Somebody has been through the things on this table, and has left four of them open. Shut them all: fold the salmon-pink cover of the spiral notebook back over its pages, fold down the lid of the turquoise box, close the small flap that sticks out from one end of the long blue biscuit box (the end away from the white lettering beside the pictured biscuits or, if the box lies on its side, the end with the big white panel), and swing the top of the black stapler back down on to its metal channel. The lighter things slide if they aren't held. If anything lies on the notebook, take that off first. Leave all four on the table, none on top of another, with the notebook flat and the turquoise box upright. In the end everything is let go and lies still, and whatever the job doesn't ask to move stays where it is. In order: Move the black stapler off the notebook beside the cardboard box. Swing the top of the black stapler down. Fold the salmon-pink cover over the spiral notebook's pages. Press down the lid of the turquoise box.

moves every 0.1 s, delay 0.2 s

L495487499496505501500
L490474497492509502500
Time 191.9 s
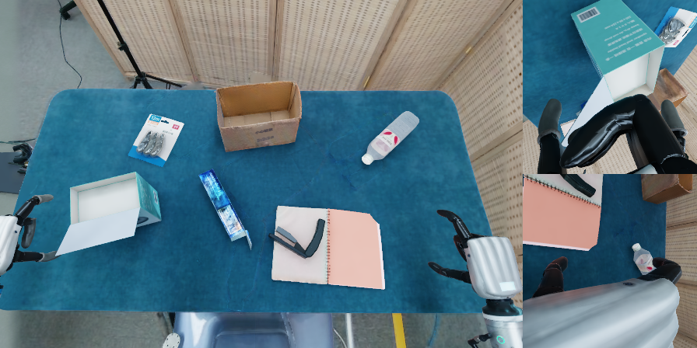C567 R588647277463574556500440580105e609588199 L385651286558572539493457590103e373579207

L496468499489512505500
L508471500487514505500
L522478502488513505500
L530487503490510505500
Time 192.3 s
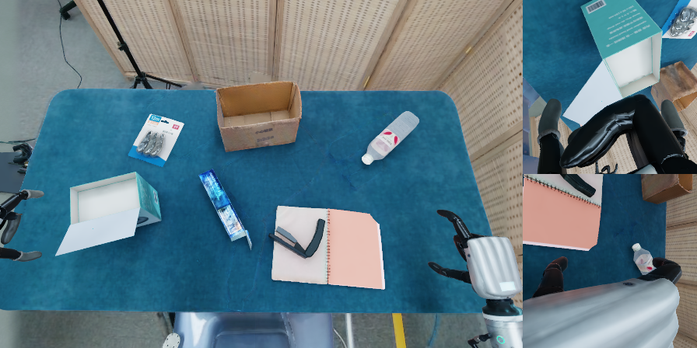C567 R588647277463574556500440580105e609588199 L385640285561577519508471595103e377564210

L533491502491509502500
L532495503493507502500
L533499503494506502500
L536499504494506501500
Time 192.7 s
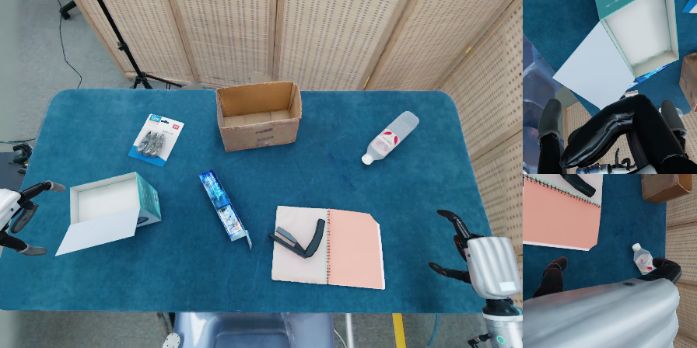C567 R588647277463574556500440580105e609588199 L399636286559581499522485596103e384550213

L523499504496504501500
L524501503497503501500
L530504503496503501500
L538503504496505500500
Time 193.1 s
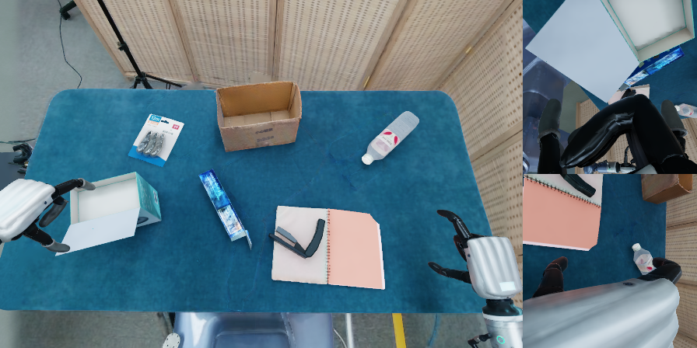C567 R588647277463574556500440580105e609588199 L409636287557582492527491596103e387546214

L523502503498503500500
L523504503498502500500
L530507503497502501500
L539506503496504499500
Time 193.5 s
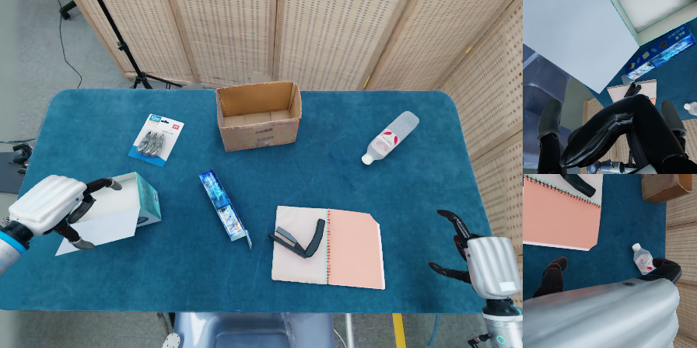C567 R588647277463574556500440580105e609588199 L420638288555582486531495595103e388546216

L525504502497502499500
L524506502498502500500
L531509502497502500500
L539509502496503499500
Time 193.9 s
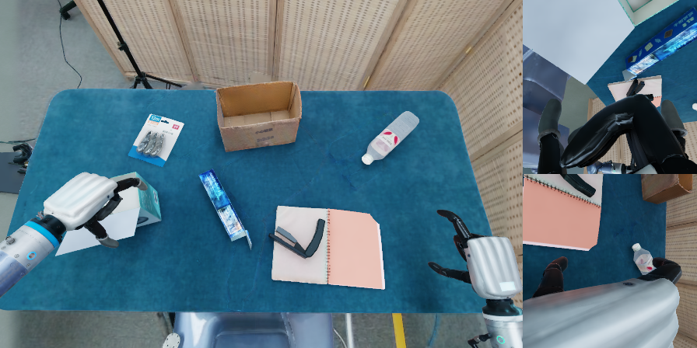C567 R588647277463574556500440580105e609588199 L434641289554582480536499593103e389547222

L526505501497502499500
L525506501
L530510502498502500500
L537512500497503499500
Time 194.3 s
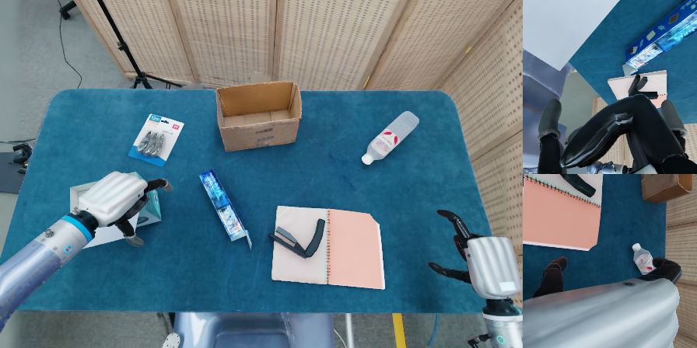C567 R588647277463574556500440580105e609588199 L443643290552582477538501592103e391549228

L524508500
L524508499498501499500
L529511501498501500500
L536513500498502500500
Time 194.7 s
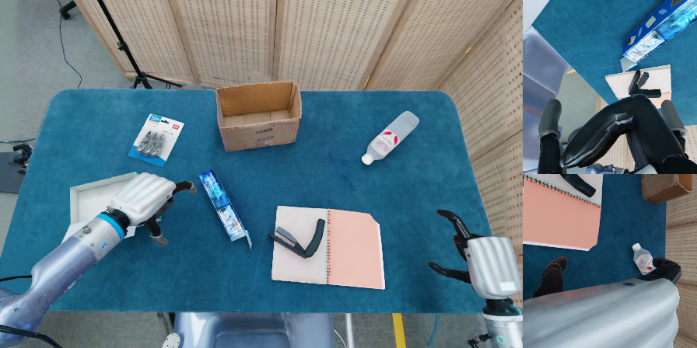C567 R588647277463574556500440580105e609588199 L457648291552581473541504591103e396554238

L523509500
L522510499499501500500
L527514501499502501500
L535516498498503500500
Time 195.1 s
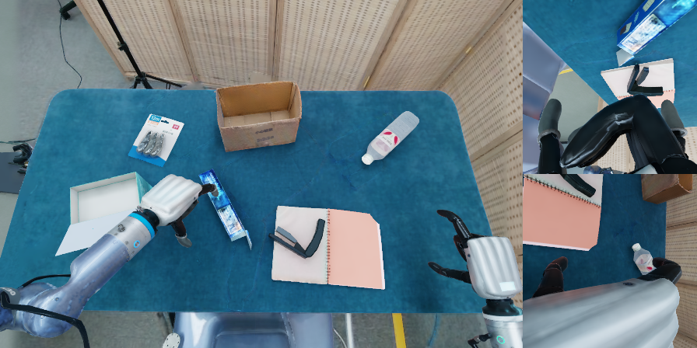C567 R588647277463574556500440580105e609588199 L466652291551581471542506590103e402558246

L522510500
L522511498
L527514500501501501500
L534517496
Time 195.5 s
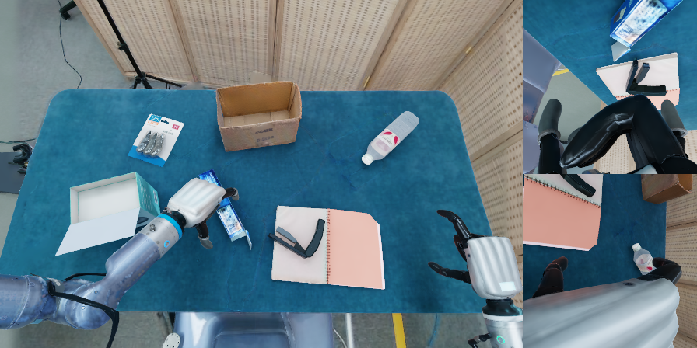C567 R588647277463574556500440580105e609588199 L476657291550581469544507589103e410564254

L523511499500502500500
L522512498
L526516498501501501500
L533519493501502501500
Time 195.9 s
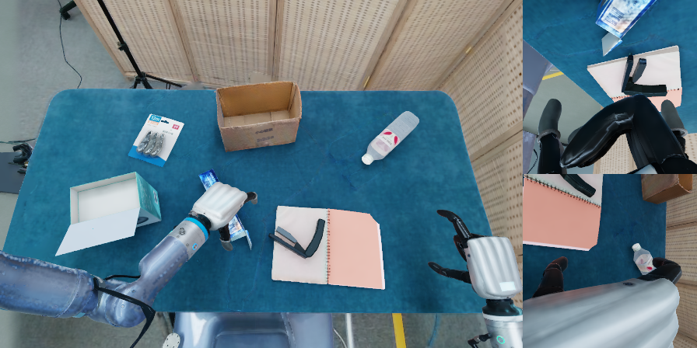C567 R588647277463574556500440580105e609588199 L487663290548582468546507588103e420571260

L522512496
L521513496501501501500
L525517497502501501500
L531520491501502500500
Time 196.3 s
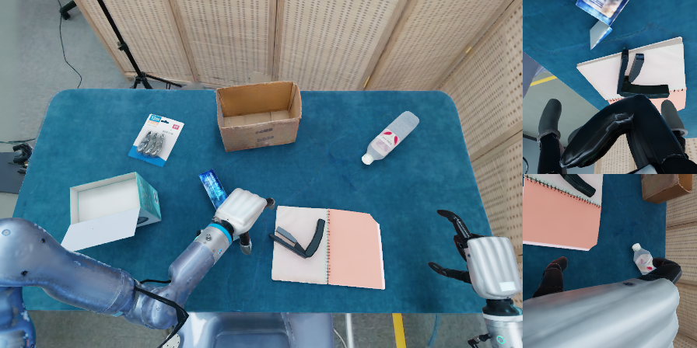C567 R588647277463574556500440580105e609588199 L499670288546583469548506588103e432579263

L520514495
L520514494502501501500
L523518494503501501500
L525519489502502501500
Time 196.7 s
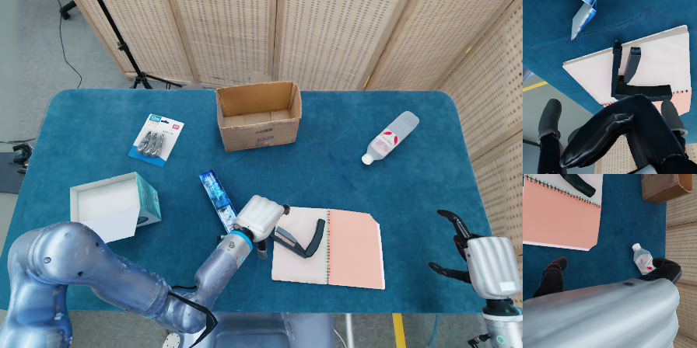C567 R588647277463574556500440580105e609588199 L506676287545584470549505587103e440586263

L519515493
L515511495502500500500
L512510495503500500500
L510509495
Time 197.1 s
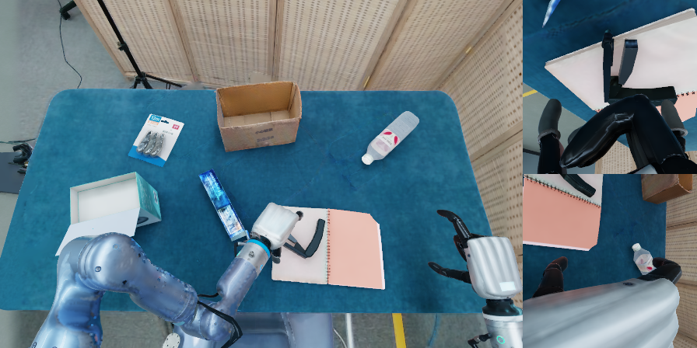C567 R588647277463574556500440580105e609588199 L515683284544586472550502587103e449595261

L509506496
L507505497501500501500
L506505497
L506505497501500500500
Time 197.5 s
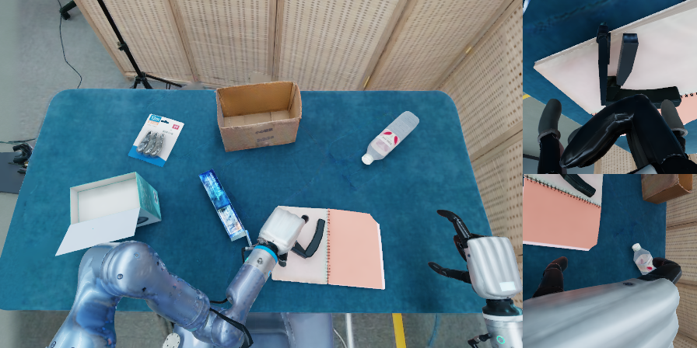C567 R588647277463574556500440580105e609588199 L518686282543586474550501587103e452599260

L506504498
L506504497
L504502498
L501501499
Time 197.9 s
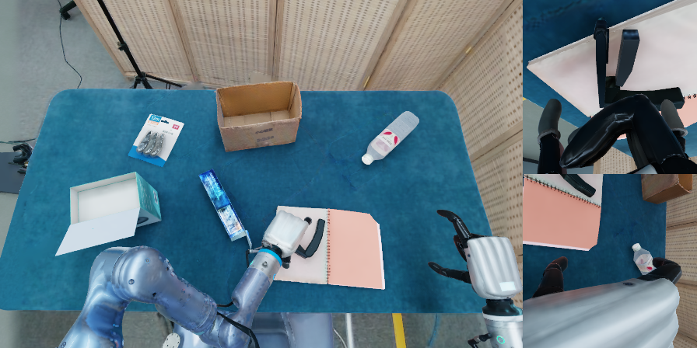C567 R588647277463574556500440580105e609588199 L520687281543587475550500587103e454600259

L500500500
hold
L501505500501501500461
L501511500501501500461
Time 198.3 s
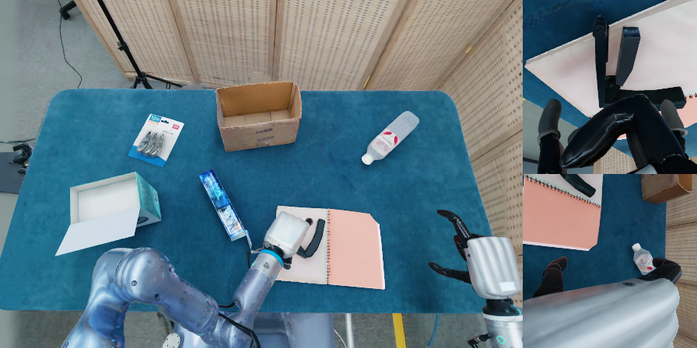C567 R588647277463574556500440580105e609588199 L520688281543587475550500586091e455602258

L500514499500500500488
L500512499
L500510499
L500506499
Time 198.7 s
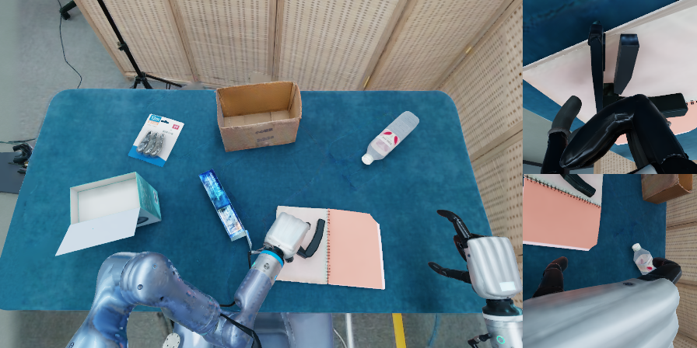C567 R588647277463574556500440580105e609588199 L521692282543587475550499586064e455604257

L500505499
L500507500
L500509499
L500508499
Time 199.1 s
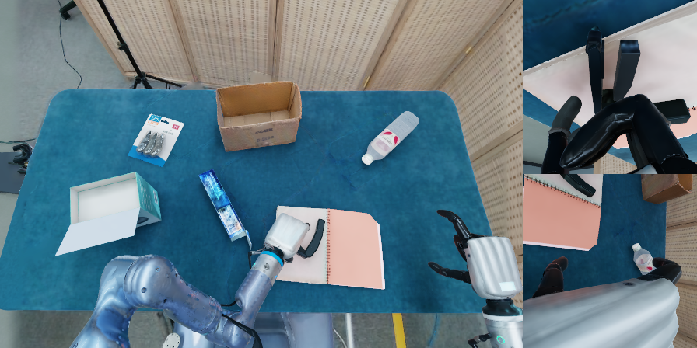C567 R588647277463574556500440580105e609588199 L521695282543587476550499586064e456606256

L500504499
L500502499
hold
hold
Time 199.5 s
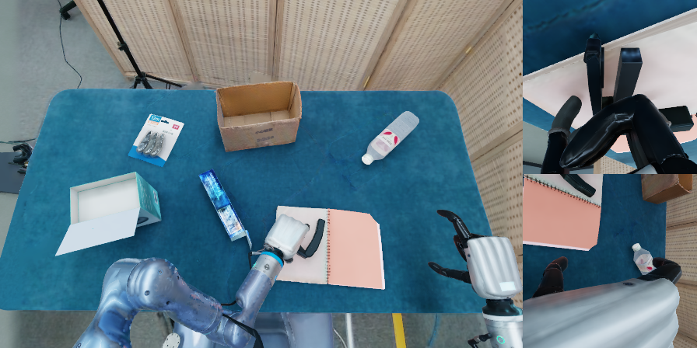C567 R588647277463574556500440580105e609588199 L521696282543587475550499586064e456608256

L500501499499500500460
L500501499499500500460
L499500500500500500463
L499499501500500500477
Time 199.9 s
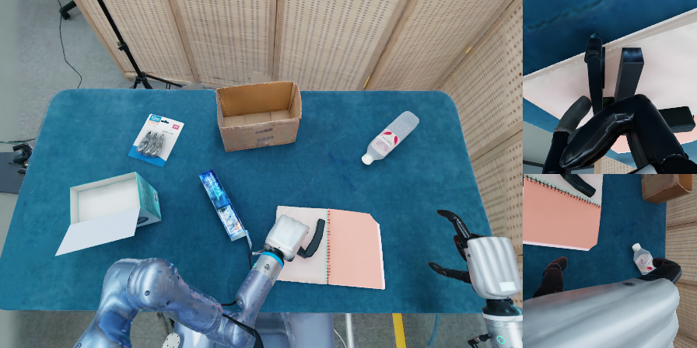C567 R588647277463574556500440580105e609588199 L521696281543587475551500586025e456608256

L500499501500500500479
L500499501500500500479
L500500500500500500479
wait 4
L500493501
L500487502
L500483504
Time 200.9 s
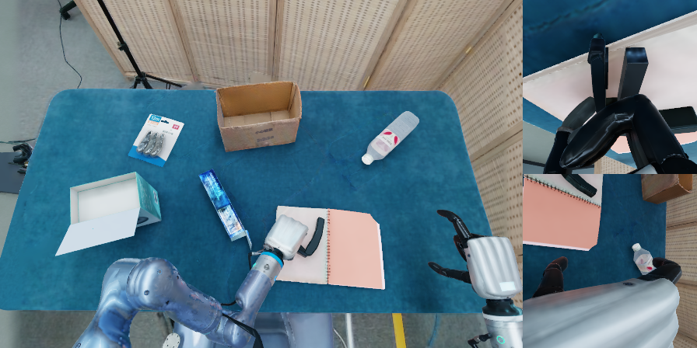C567 R588647277463574556500440580105e609588199 L520695281543587474551501586025e455606257

L500483503
L501489502
L501496502
hold
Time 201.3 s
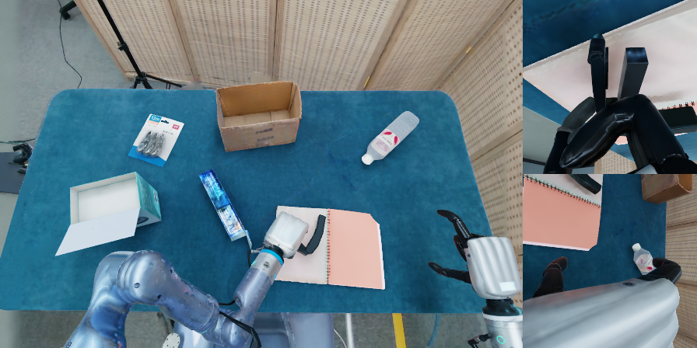C567 R588647277463574556500440580105e609588199 L520690282543587474550500586025e454603258

hold
L497497514
L494494528
L491492538501500500490
L492494536
